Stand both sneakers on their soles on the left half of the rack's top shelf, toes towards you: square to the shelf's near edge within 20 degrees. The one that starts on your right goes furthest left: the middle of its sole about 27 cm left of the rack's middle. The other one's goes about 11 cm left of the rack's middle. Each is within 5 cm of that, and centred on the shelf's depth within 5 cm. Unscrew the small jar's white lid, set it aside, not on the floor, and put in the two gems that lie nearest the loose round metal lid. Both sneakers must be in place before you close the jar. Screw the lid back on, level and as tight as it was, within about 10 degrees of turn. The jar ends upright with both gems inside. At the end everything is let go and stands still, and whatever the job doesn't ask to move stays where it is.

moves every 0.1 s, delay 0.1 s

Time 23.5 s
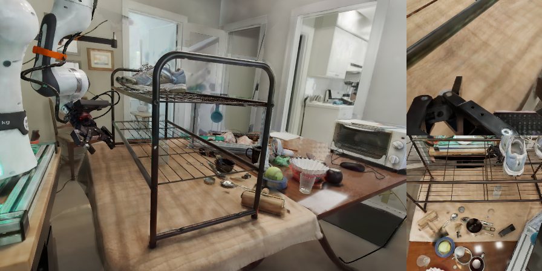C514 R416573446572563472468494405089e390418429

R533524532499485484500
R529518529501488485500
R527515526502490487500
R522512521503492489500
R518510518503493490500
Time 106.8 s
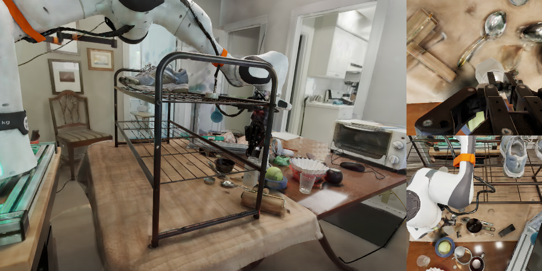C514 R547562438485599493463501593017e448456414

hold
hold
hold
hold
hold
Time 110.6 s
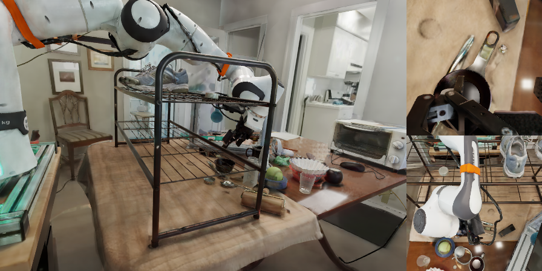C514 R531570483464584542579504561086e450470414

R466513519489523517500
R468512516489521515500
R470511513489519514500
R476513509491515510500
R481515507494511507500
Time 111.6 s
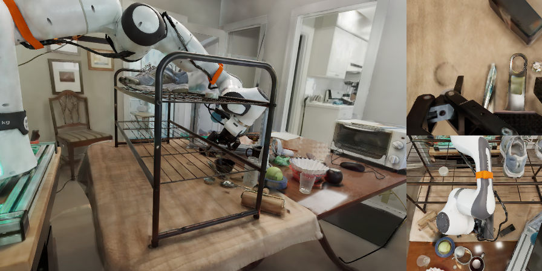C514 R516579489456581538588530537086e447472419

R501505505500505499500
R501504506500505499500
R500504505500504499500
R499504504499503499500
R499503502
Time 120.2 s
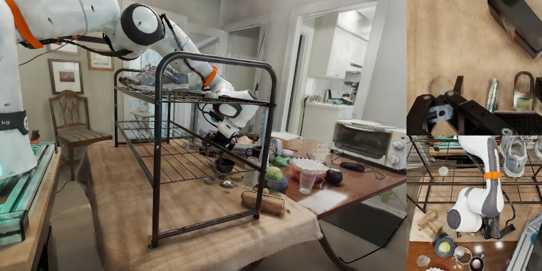C514 R511584495459583538589527537086e444471423

R503518511500503498500
R504518511500503498500
R504517511500504497500
R506515510501504497500
R507512510501504497500
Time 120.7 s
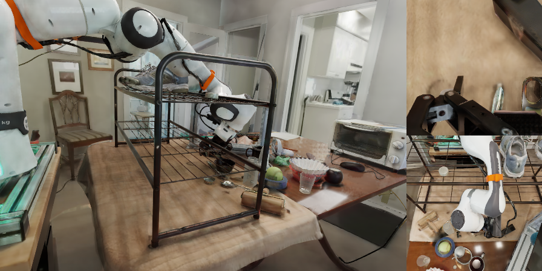C514 R509588496459583537589527537086e444472424

R508509508501503498500
R508508508501503498500
R508508508501503498500
R508508508501503498500
R508507507501503499500
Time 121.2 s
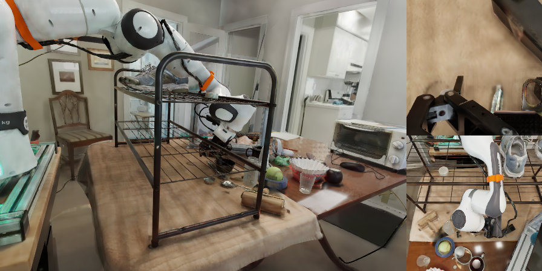C514 R510589497460584538590526536086e444473424

R506505506
R505503505
R503502502
R502502501
R501502499
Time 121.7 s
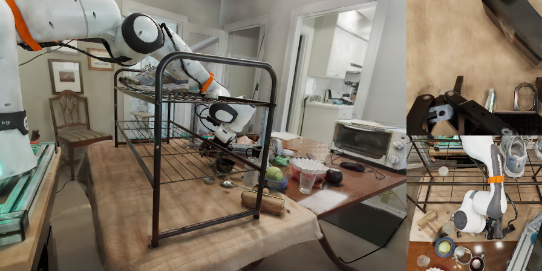C514 R511589499462584539590525534086e444475424

R500502499
R499502499
R499502498
R499502498
R499502498
R501502499500500499500
R504503500500501498500
R507503501500502497500
R508503502501502496500
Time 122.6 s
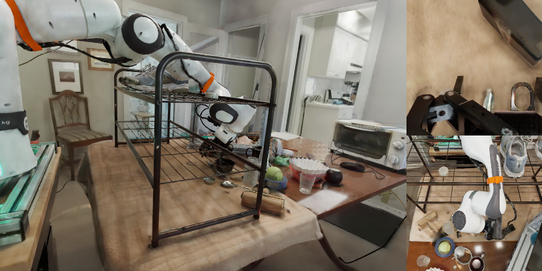C514 R513590499463584540591524533086e444476424

R509503502501502496500
R508503502501502496500
R506503501501501497500
R503502500
R501502500
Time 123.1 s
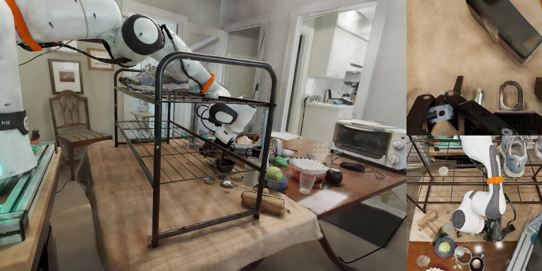C514 R515590500466584542593522531086e444476424

R501502499
R500502499
R500502499
R500502499
R499502499
R499502499
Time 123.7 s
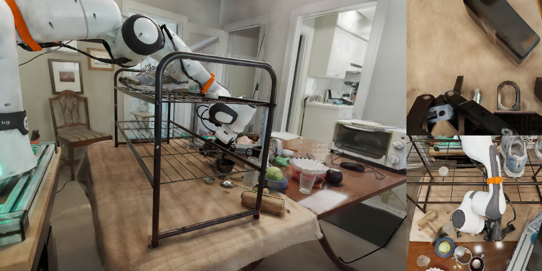C514 R516590500467584542593521531086e444476424

R499502499
R498496497499499501500
R497491496
R501482494498499502495
R504473491498499502495
R512464490498499501486
R517457489497499501490
R523460491498499496469
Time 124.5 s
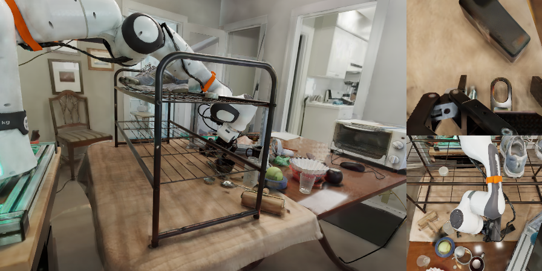C514 R519586499469585543593519530071e445475423

R528466494499500492478
R528478497499501489464
R527488501500502487475
R520495503500502488478
R514500506501501489488
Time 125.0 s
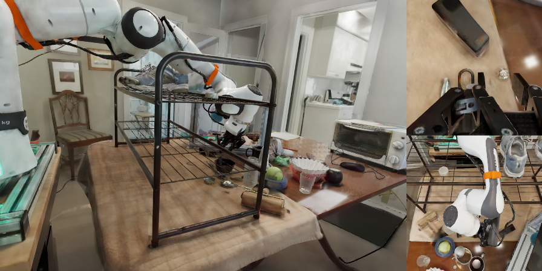C514 R532580499482587545597506525033e445473422

R505499506501500493495
R500497505501499496500
R497494503
R497492502
R497491502
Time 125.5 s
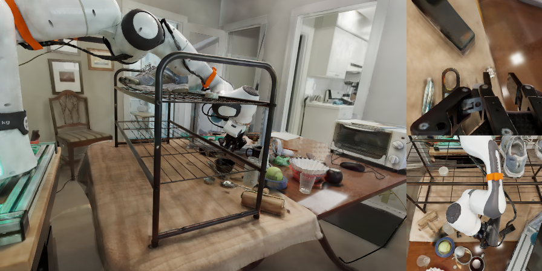C514 R534582500488588546597501524028e444473423

R496491502
R496491502
R497492501
R497493499
R498496498
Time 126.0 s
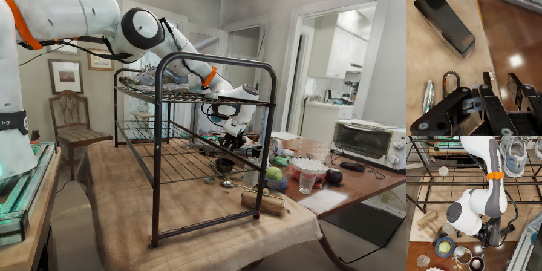C514 R533580501488588547597500525028e444472424

R499498497
R499500497
R500501498
hold
hold
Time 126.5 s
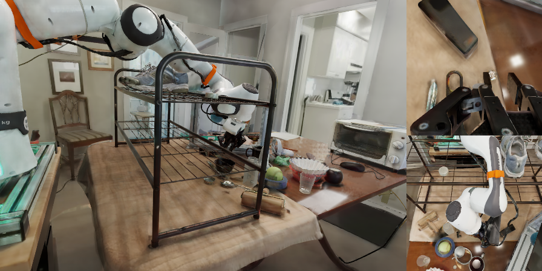C514 R533580500488588547597500525028e444470424

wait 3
R500506503
R499512505
R498517507
R499521509501499500500
R501521511
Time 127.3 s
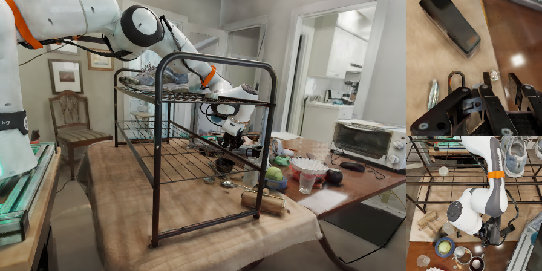C514 R531582501487588546597501526028e444472424

R502520512
R503518512
R503516512
R504514512
R505512511
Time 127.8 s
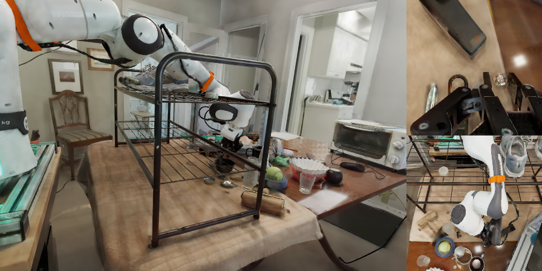C514 R530588503486588545596500528028e443477425

R505509510
R505507508
R505505507
R505504506501503501500
R505503506501503501500
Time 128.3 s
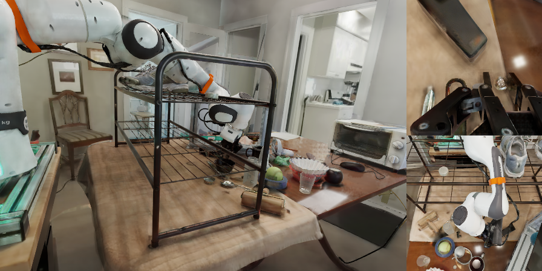C514 R530589504487588546596500529028e444480424

R505504505501503501500
R505503504
R505502503
R504500502
hold
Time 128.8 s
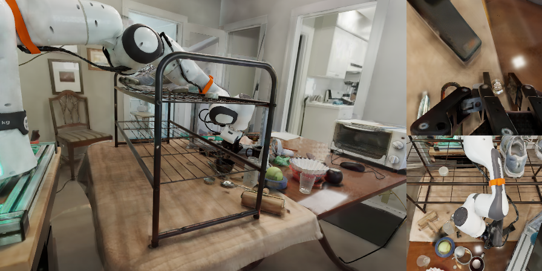C514 R532590505488587547597500526028e444483424

hold
R498500499
R497500498
R497500498
R497500498
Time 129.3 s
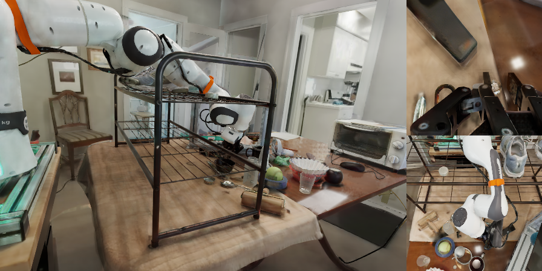C514 R532590506488587547597500526028e444484423

R498500498
R497502498
R496505498
R496505498
R496504498
R496504498
R496505498
R496504498
R496504498
R496504498
R496504498
R496504498
R496504498
R496504498500500500472
R496504498500500500472
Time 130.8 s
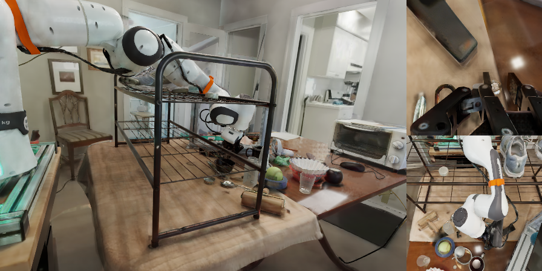C514 R532590506488587547597500526025e444484423

R496505498500500500475
R498505497499500500483
R498505497499500500483
R498505497499500500483
R498505497
R498505497
R498505497
R498505497
R498505497
R498505497
R498505497
R498505497
R498505497
R498505497
R498505497
R498505497
R500497497
R501490496
R503478493498497500490
R505465491497496499490
R507456488496493498490
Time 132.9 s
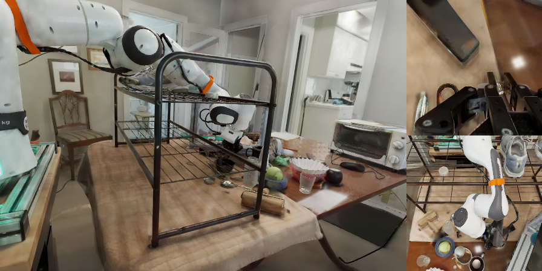C514 R532588505487588546596500528017e444481423

R508450484496490498490
R507456478494485495490
R507463474494481493490
R507469469493477491490
R507472466492474490490
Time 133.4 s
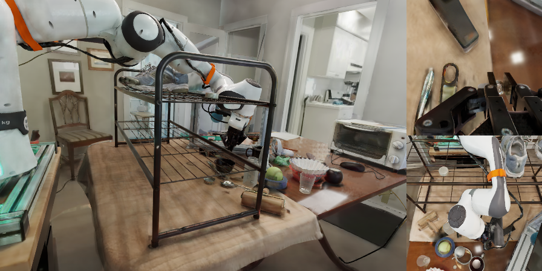C514 R535576498485592537590497543017e445474423

R508474463491470489490
R509473462490468488490
R510475461490465488490
R510476462490464488490
R510479464491464490490
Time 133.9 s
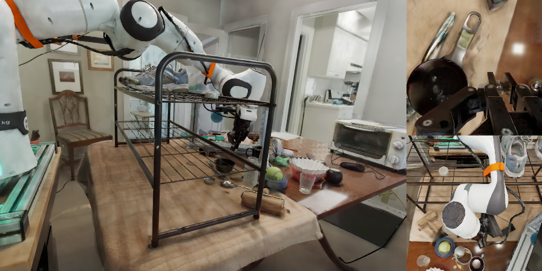C514 R539571484488597519566493575017e445468422

R510480465492464491490
R511481467493465492490
R512481467494465493490
R512481468494466495490
R513480467495466496490
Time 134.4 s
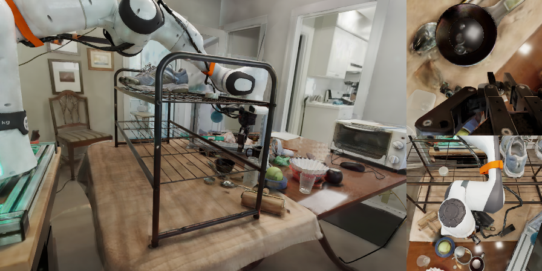C514 R544569470493600504525498597017e445465421

R512478464496466498490
R512476461497466499490
R508473456498468502490
R505470453498470504490
R500469451499473506490
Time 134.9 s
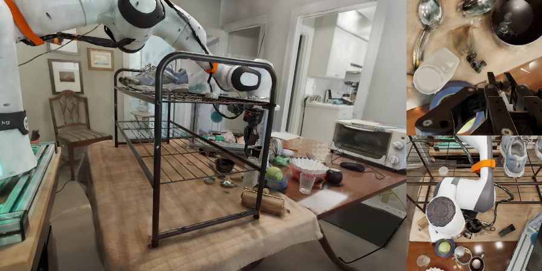C514 R548565456493600497489503599017e447462418

R497469451499476507490
R494471455500480507490
R492473459501483507490
R493483473502488505490
R494492485502492503490
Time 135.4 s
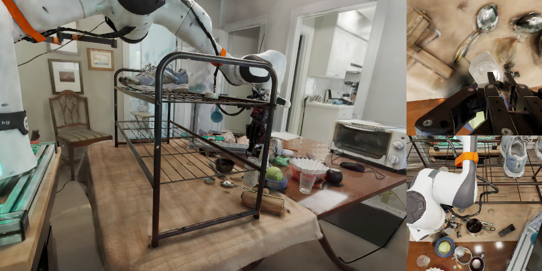C514 R548560438485599492467503594017e448456413

R496499495502494502490
R497502501502496501490
R500502503502496500490
R503503503502497499490
R505500503502497498490
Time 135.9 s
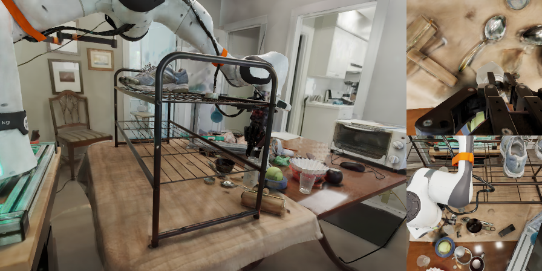C514 R545562437483598492465502594017e448455412

R506498503502497498490
R507496503502497498490
R508494504502497498490
R508494504502497497490
R508494504502497497490
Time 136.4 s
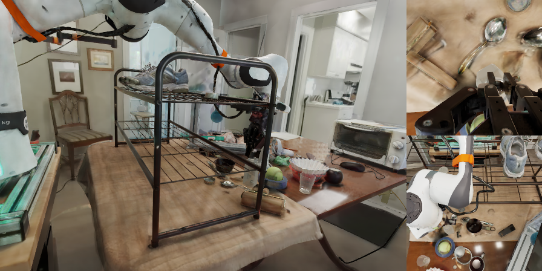C514 R545563437482598492465502594017e448456412

R508494504502498498490
R505495503
R503495502
R502497501
hold
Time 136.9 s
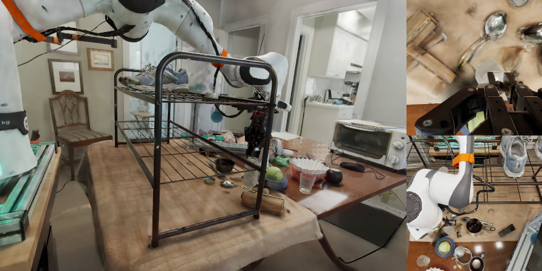C514 R547562438485599492463501593017e448456412

hold
hold
hold
hold
hold
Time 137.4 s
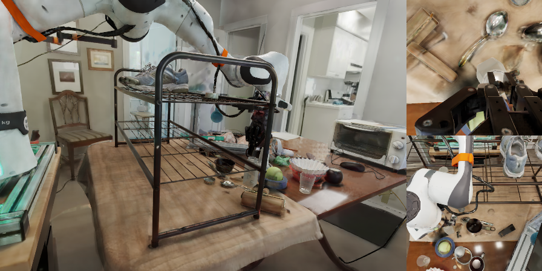C514 R547562437485599493463501593017e449456412

hold
hold
hold
hold
R499500499500500500515
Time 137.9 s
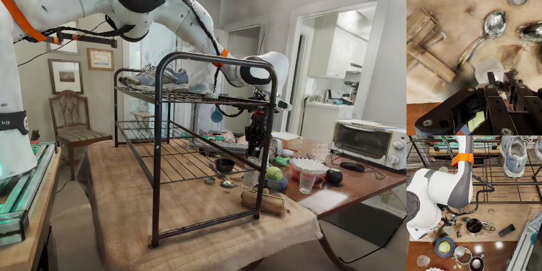C514 R547562438485599493463501593017e449456412

R499500499500500500515
R499500499500500500515
R499500499500500500507
hold
hold
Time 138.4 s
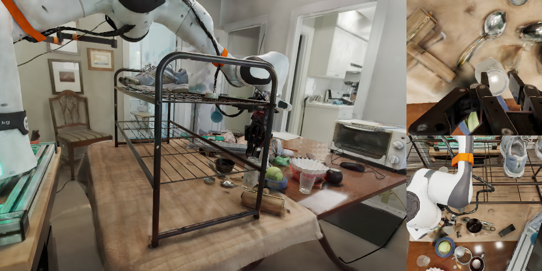C514 R547562438485599493463501593032e449456412

hold
hold
hold
hold
hold
R499487501499499499500
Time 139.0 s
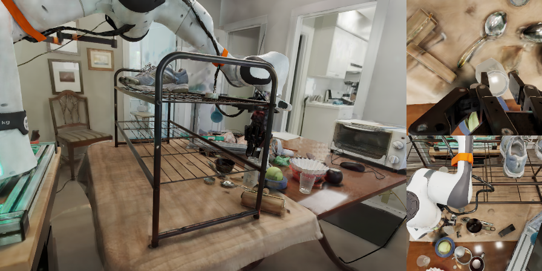C514 R547562437484599493463500593032e448454412

R499475501498498499500
R496460501497496497500
R491450500495494496500
R485440497493494496500
R480435494493494495500
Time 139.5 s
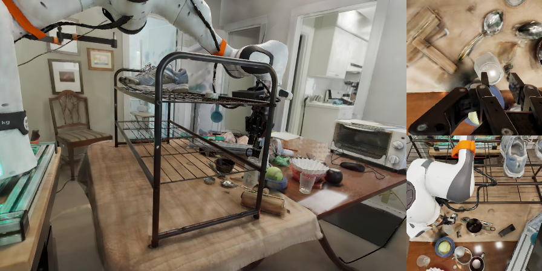C514 R547546439490599491459504591032e443444412

R474430491495497495512
R469426487496499494512
R465425484499501493520
R462425483501502492510
R455430481503504492519
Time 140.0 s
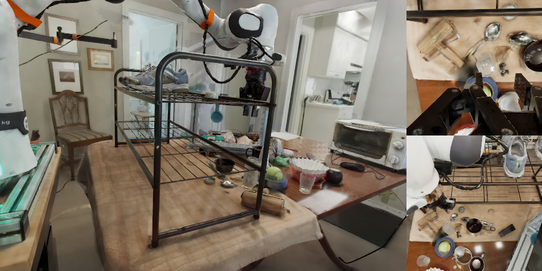C514 R539521436496599490458507590054e430425409

R449435479504506493511
R438449475505506495510
R431461472505506496500
R431476472504505498500
R434486474504504498500
